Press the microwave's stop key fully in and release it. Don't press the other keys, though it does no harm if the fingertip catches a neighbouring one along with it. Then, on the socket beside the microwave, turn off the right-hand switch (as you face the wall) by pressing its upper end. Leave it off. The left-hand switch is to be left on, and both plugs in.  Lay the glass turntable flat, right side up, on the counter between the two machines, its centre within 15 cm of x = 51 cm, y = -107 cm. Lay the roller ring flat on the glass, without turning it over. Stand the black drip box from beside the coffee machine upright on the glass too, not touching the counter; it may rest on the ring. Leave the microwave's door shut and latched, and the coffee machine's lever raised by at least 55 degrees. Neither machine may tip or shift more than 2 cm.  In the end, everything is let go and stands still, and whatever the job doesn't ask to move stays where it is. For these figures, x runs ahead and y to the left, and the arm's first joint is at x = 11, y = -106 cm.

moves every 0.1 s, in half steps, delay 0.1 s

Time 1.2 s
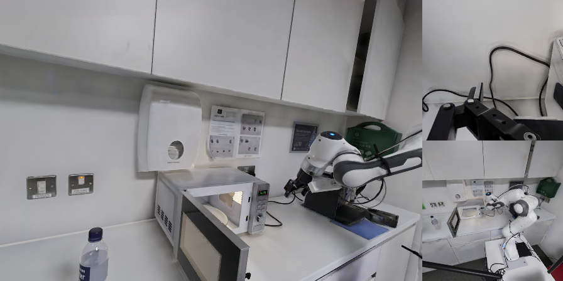C506 R604576474491586550406509467087e710494383

R359500419530472525500e475492530
R376502412523472525500e475494525
R396504414516474522500e478494520
R419506426511478518500e480496514
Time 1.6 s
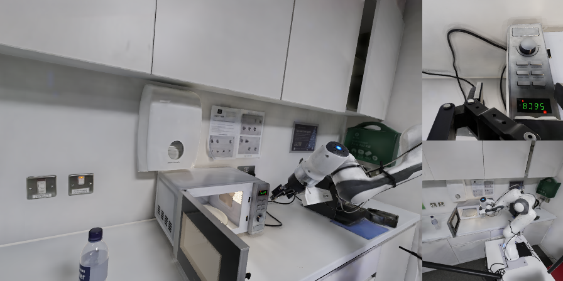C506 R583576462473575560411504455087e707493387

R445504450506484513500e484498509
R468502475504492508500e490498505
R484500490503496505500
R490498499
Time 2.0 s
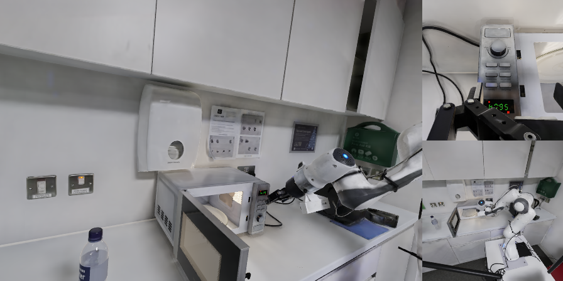C506 R576577454465572560414501448087e706493389

R492498499
R492498499
R492498499
R494500500
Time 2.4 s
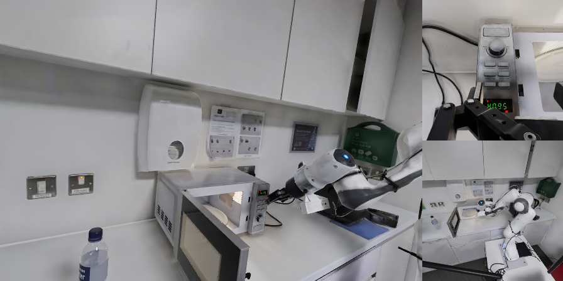C506 R575577454464571560415500448087e705493389

R496500501
hold
hold
hold
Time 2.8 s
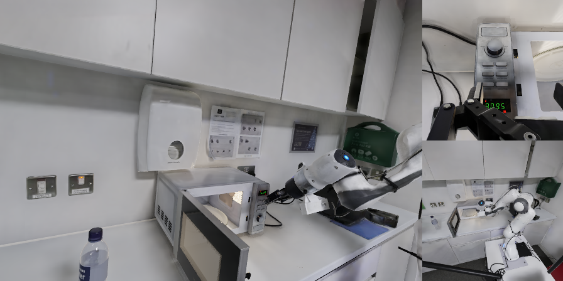C506 R575577453463571560415500448087e705492389

R501498504
hold
hold
hold
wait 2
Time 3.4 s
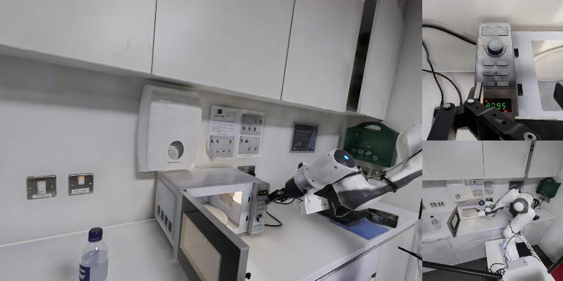C506 R575577454463571560415500448087e705492389

R496518511500500500460
R493538521500500500460
R490556530498502499460
R487568533498502499460
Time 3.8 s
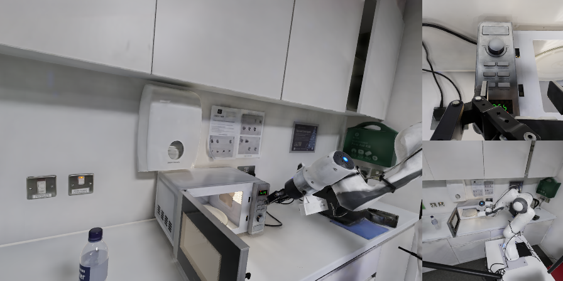C506 R575579456463570561415500448071e703492390

R485570533498502499460
R482566534498502499460
R478560535498502499460
R478550533498502499460
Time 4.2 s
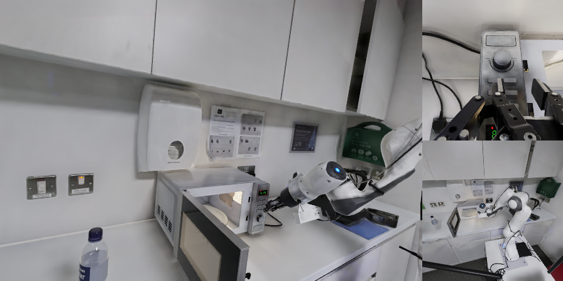C506 R574589460464571561414501448036e695492393

R479534525499502502469
R477520524499500502478
R477510524499500502487
R480502521499500502495
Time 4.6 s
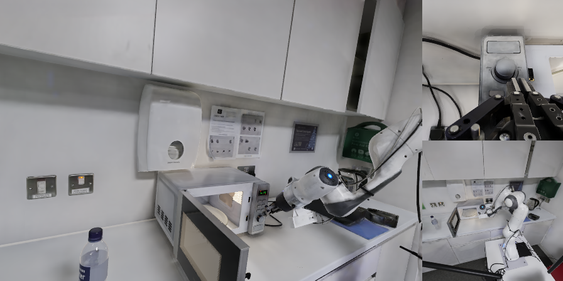C506 R572595465464571561414500449000e688492397

R483500520
R483500520
R486500516
R486500516
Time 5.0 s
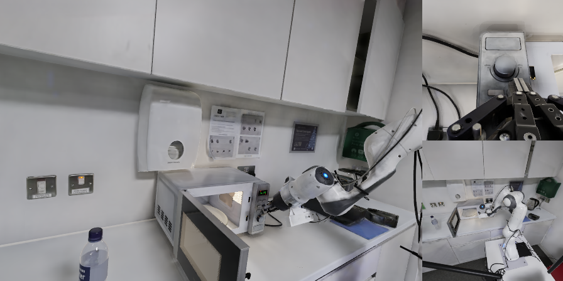C506 R570595467464571560414500449000e686492399

R488500517
R488500517
R487498519
R491498514
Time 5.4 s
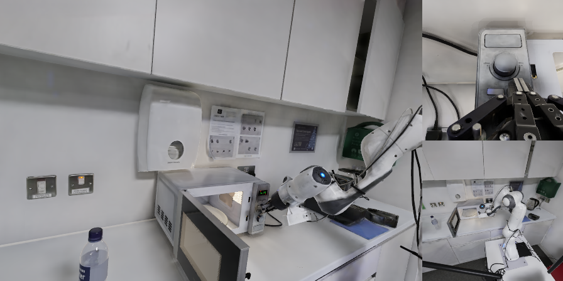C506 R569596469464571560414500449000e685493400

R492498510
R495498509
R495496509
R495496509
R495496509
R496496507
R496496507
R496496507
R496496507
R496496507
R496496507
R496496507
R521488494
R545478479
R563472469
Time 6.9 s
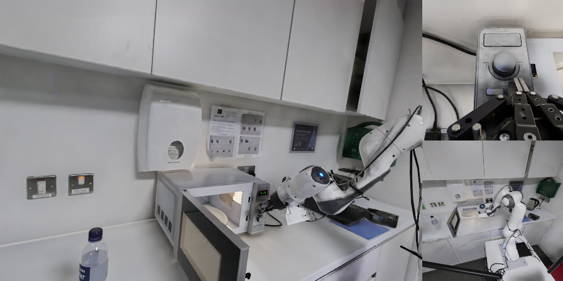C506 R568596469463571560414499449000e686492399

R584460484
R595450500
R599448514
R601448521
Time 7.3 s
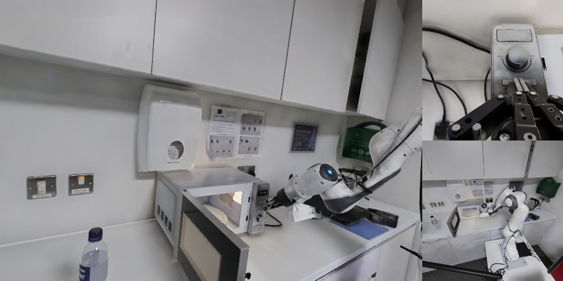C506 R576591471463570561414499449000e692492396

R598452522
R595456524
R587456529
R579456535
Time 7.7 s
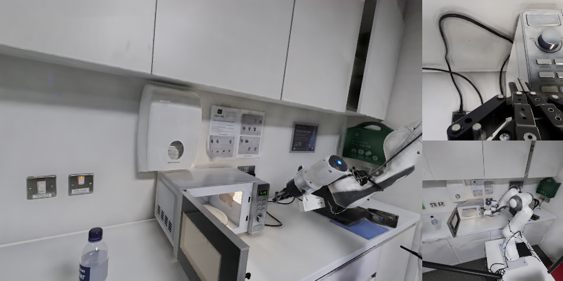C506 R587583478464570562414500449000e702492393

R570458536
R550462544498496499500
R531466551
R516470554
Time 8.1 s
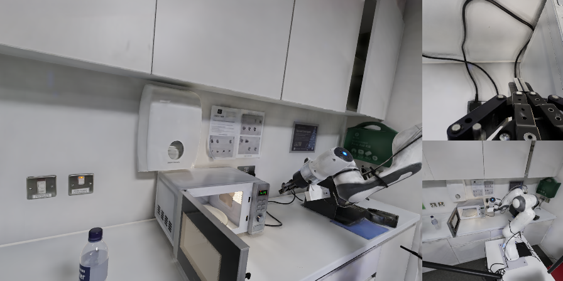C506 R596575488464569563414500450000e708493391

R492472561498496499500
R471478566
R457486570498496499500
R447490575
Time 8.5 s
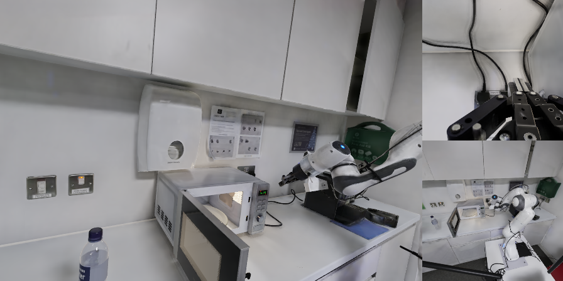C506 R597569499463568564414500449000e707493395

R444492578500496500500
R442490578
R442490578
R442488580500496500500
